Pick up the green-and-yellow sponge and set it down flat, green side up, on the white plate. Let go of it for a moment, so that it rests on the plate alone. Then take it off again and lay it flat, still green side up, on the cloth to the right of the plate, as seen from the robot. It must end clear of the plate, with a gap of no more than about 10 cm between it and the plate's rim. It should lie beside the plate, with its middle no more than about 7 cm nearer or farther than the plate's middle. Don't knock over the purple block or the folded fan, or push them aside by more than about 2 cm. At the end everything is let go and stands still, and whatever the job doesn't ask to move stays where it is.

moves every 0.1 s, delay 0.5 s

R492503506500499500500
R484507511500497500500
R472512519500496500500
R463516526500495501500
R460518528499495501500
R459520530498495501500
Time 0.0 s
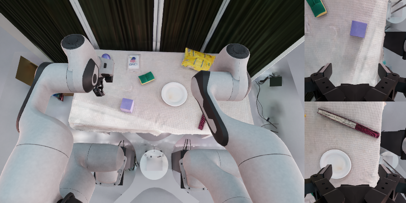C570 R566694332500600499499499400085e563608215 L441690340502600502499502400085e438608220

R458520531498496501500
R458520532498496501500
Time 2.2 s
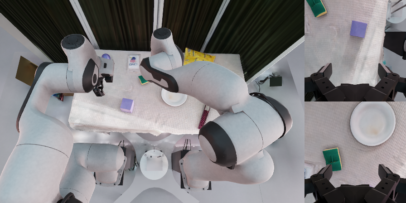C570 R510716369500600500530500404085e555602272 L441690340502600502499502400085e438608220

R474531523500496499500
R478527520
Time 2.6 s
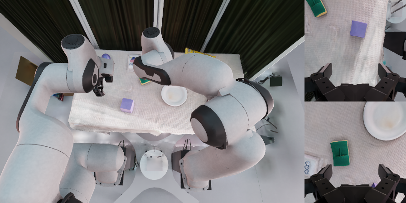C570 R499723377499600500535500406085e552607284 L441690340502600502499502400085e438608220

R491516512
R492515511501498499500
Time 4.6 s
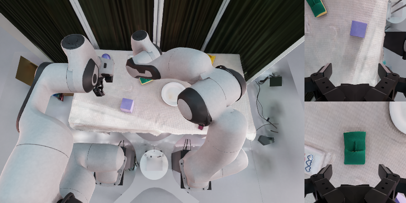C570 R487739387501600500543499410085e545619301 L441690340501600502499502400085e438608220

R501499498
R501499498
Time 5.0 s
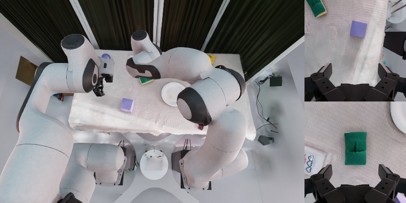C570 R487739387501600500542500409085e545619301 L441690340501600502499502400085e438608220

R501499498
R501499498
R501499498
R501499498
R501499498
R501499498
R501499498
R504508500
R508517501
R511531503
R513542506500499501500
R510543507
R506543507
R503538506
R501532506
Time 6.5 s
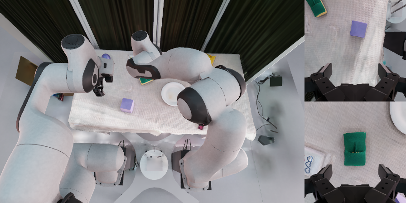C570 R488740387501600499542499409085e545619301 L441690340502600502499502400085e438608220

R500527506
R500520506
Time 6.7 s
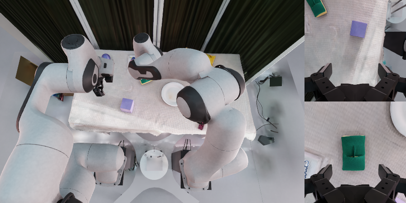C570 R489743387501600499542499409085e545620302 L441690340502600502499502400085e438608220

R499518507
R499516507
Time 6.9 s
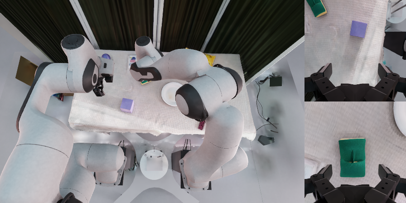C570 R491751387501600499542499409085e545623305 L441690340502600502499502400085e438608220

R498516507
R498516507
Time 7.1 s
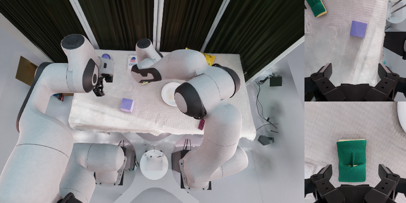C570 R492755387501600499542498409085e544625307 L441690340502600502499502400085e438608220

R497517507
R497517507
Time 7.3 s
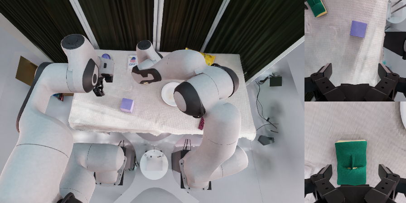C570 R492757387501600499542498409085e544626308 L441690340502600502499502400085e438608220

R497514507
R497511507
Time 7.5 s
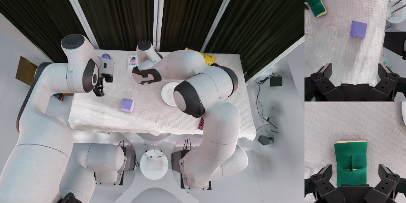C570 R492758387501600499542498409085e544626309 L441690340501600502499502400085e438608220

R497509508
R497507508
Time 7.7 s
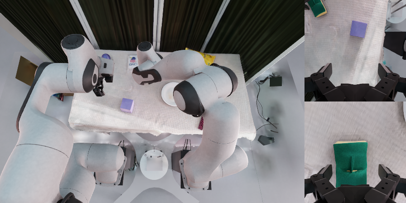C570 R492760387501600499542498409085e544627309 L441690340501600502499502400085e438608220

R497507508
R497507508
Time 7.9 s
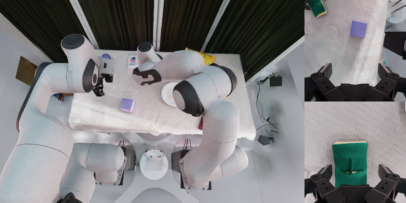C570 R492761387501600499543498409085e544627310 L441690340501600502499502400085e438608220

R497506507
R497505506
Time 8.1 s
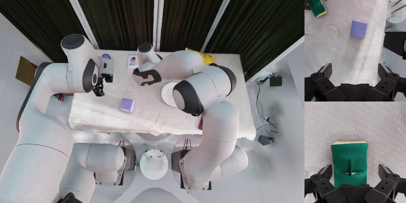C570 R492762387501600498543498410085e544628310 L441690340501600502499502400085e438608220

R498503504
R499501502
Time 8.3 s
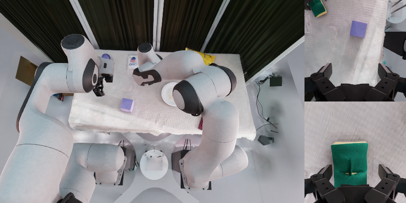C570 R492762387501600499543498410085e544628310 L441690340501600502499502400085e438608220

hold
hold
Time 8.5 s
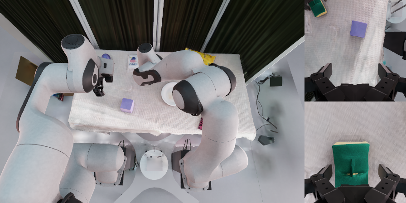C570 R492763388500600499543499410085e544628311 L441690340501600502499502400085e438608220

R501498499
R501498499
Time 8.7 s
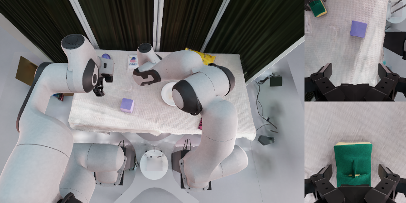C570 R492763388500600499543499410085e543629311 L441690340501600502499502400085e438608220

R501499499
R501499499
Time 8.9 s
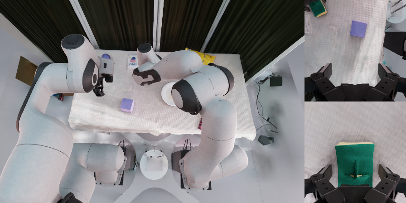C570 R491764389500600499543500410085e543630312 L441690340501600502499502400085e438608220

R501499499
R501499499
R501499499
R501499498
R501499498
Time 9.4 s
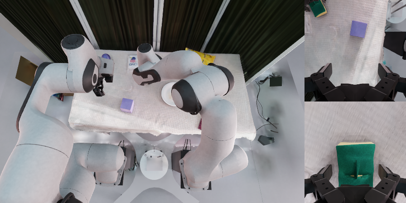C570 R491764389500600500543500410085e543630312 L441690340501600502499502400085e438608220

R501499498
R501499498
R501499498
R501499498
R501499498500500500460
R501499498500500500460
R501499498500500500460
R501499498500500500460
R501499498500500500460
R501499498500500500460
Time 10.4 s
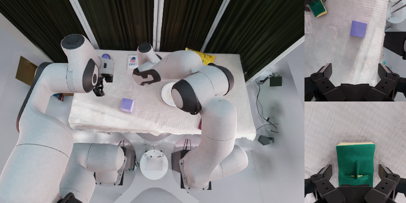C570 R491764389500600500543500410083e543630312 L441690340501600502499502400085e438608220

R500500499500500500460
R500501499500500500460
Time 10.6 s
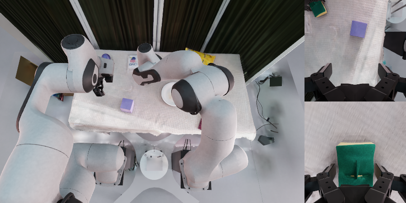C570 R491764389500600500543500410067e543630312 L441690340501600502499502400085e438608220

R500501500500500500460
hold
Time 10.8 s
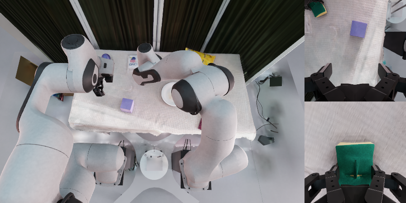C570 R491764389500600500543500410050e543630312 L441690340501600502499502400085e438608220

hold
hold
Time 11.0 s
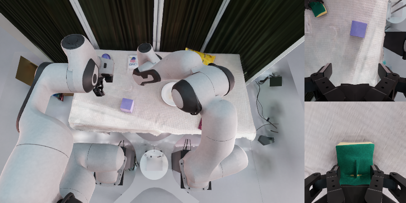C570 R491764389500600500543500410049e543630311 L441690340501600502499502400085e438608220

hold
R500489501
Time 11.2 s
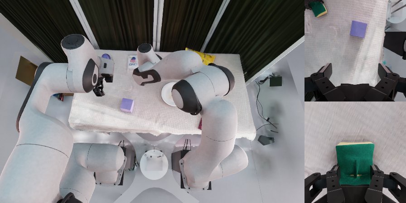C570 R491764389500600500543500410049e543629311 L441690340501600502499502400085e438608220

R501478500
R514464492500495500490
R527454481499490500490
R539460472498487500490
R546469465497485500490
R547480462497485500490
R533489468497489500490
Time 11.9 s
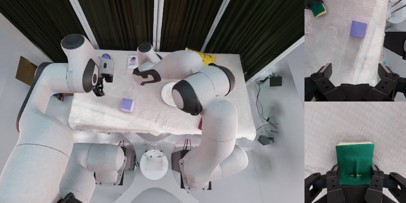C570 R491763389500600500543500410049e543629311 L441690340501600502499502400085e438608220

R530493470498489501490
R529495471499487502490
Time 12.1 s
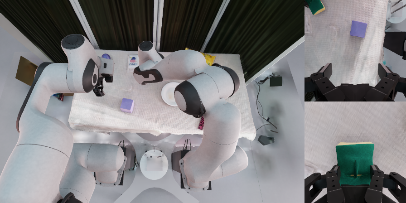C570 R494756389500600502549502413049e546624307 L441690340501600502499502400085e438608220

R533496470499485503490
R526496477499489502460
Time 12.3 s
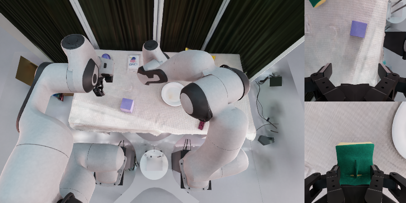C570 R502752385501600502556501417049e549619303 L441690340501600502499502400085e438608220

R529496477499489502460
R529496476500488502460
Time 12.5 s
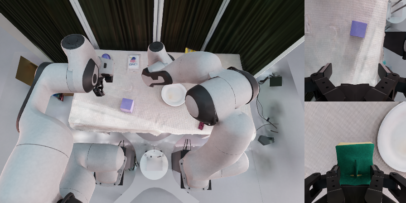C570 R508750381502600500561499421049e552616299 L441690340501600502499502400085e438608220

R532497474500486502460
R525497479500489502490
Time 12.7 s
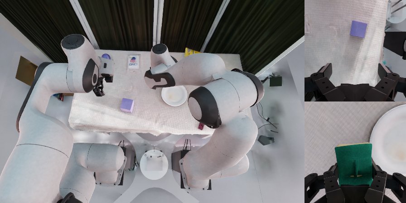C570 R512750377502600500566499425056e554614297 L441690340501600502499502400085e438608220

R524499480500490502460
R520500482500491502460
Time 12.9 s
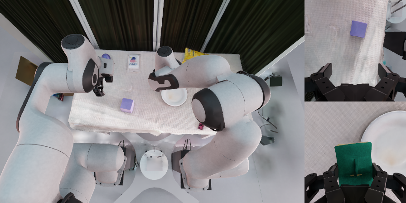C570 R518751373502600499571498429057e556612294 L441690340501600502499502400085e438608220

R519501484500491502460
R517501486500492502490
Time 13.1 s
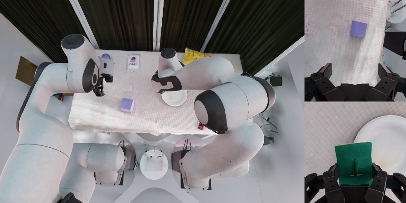C570 R522751370502600499575498434052e557610292 L441690340501600502499502400085e438608220

R512500490500494502490
R508501492501496502490
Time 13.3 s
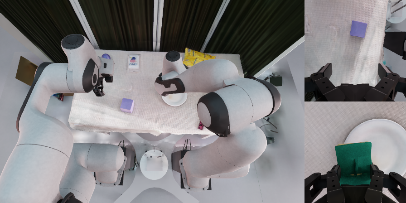C570 R527751367502600499579498439048e559609289 L441690340501600502499502400085e438608220

R505502495501497502490
R503503495
